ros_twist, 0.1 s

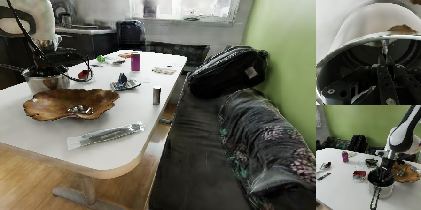R 473 286 57, 1 34 -94, -100 3 0, 7. Camera 260 -494 331, 70 53 -49, 63 -78 6

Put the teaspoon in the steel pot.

twist: {linear: {x: 0.000, y: 0.000, z: 0.000}, angular: {x: 0.00, y: 0.00, z: 0.00}}
gripper: {position: 0.000}
